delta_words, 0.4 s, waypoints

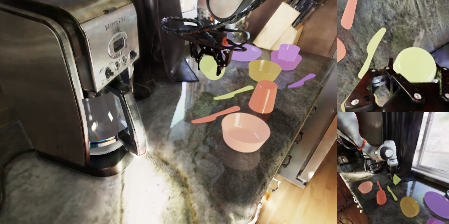R 145 350 700, 10 99 13, -82 1 58, 66. Camera 424, 1 60 80, 100 -1 0

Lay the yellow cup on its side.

R right 20 down 16 away 35 tipaway 17 cw 4 tipright 13 close 40
